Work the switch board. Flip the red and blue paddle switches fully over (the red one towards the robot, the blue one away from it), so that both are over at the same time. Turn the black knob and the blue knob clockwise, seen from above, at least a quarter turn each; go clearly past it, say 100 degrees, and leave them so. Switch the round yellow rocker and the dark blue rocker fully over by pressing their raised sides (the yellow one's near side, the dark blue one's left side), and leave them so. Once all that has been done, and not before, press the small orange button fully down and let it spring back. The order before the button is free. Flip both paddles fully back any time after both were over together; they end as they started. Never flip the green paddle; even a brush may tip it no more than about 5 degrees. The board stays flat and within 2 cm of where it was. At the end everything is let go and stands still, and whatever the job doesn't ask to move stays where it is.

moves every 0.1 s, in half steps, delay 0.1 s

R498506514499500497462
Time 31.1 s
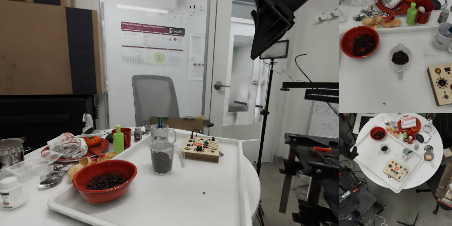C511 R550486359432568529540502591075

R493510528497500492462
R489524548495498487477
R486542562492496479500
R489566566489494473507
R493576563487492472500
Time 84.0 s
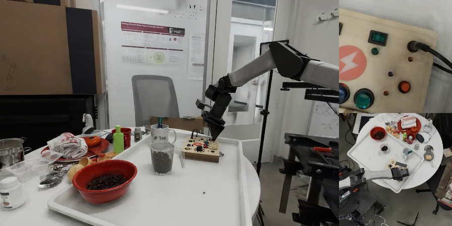C511 R552567443461592508504493600030

hold
R500500500500500500495
R500500500500500500495
R500500500500500500495
R500500500500500500495
R500500500500500500495
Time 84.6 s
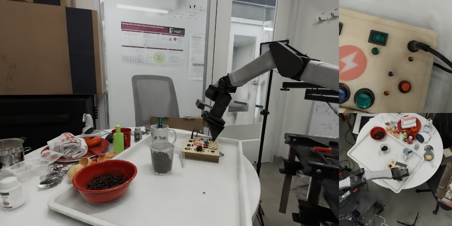C511 R552567443461592508504493600016

R500500500500500500495
R501506498497514496495
R504510497496530494495
R504512497496528494495
R504510497496536494495
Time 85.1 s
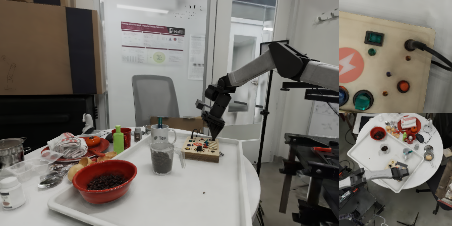C511 R552567443463592510511494599009

R504510497495542496495
R504510497495550497495
R504510497495554497507
R504510497495558497500
R504510497496558500500
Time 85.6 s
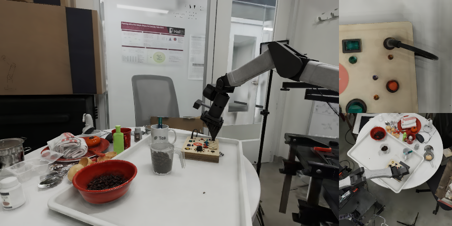C511 R552567443468593517536495593009

R504510497495558502500
R504510497495558502500
R504510497495558502500
R504510497495558502500
R504510497496558503500
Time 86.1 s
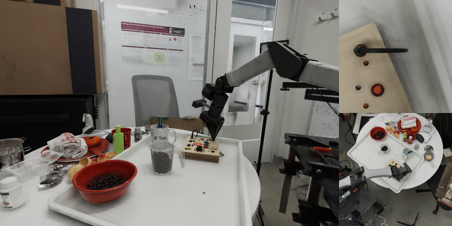C511 R552567443475594524565498576009

R504510497496558505500
R505512498496558505500
R505512498496558505500
R504510497496558505500
R504510497497558505500
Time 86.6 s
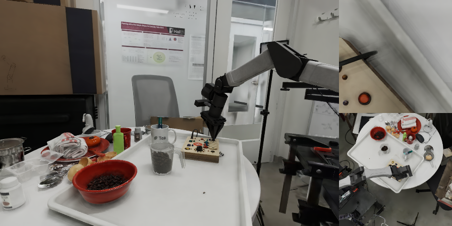C511 R552567443482594530587500550009

R505510498498558504500
R505512498498558504500
R506512496498558504500
R505510498500558504500
R506512496500558504500
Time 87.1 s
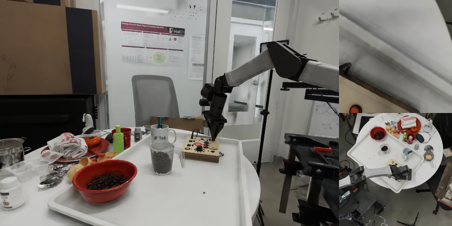C511 R552567443491593535598503518009

R506512496500560504500
R505508498502560505500
R505504498504560506500
R504502500505558504500
R504502500507558503500
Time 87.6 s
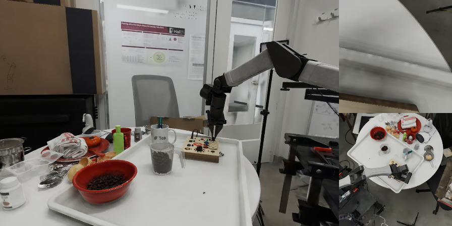C511 R552567443502593537599505484009

R504502500505544503500
R504502500504528500500
R503502499502514501500
R503502499503508499500
hold
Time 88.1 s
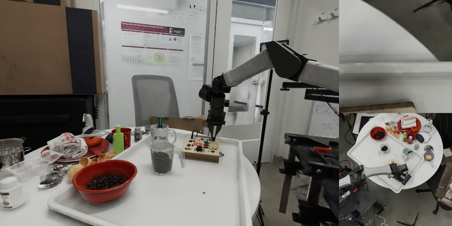C511 R553567443509592539593507464009

hold
hold
hold
hold
hold
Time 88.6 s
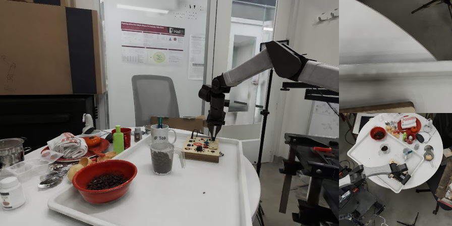C511 R553567443510591539592506462009

hold
hold
hold
R503502499497498501521
R501502498497498501521
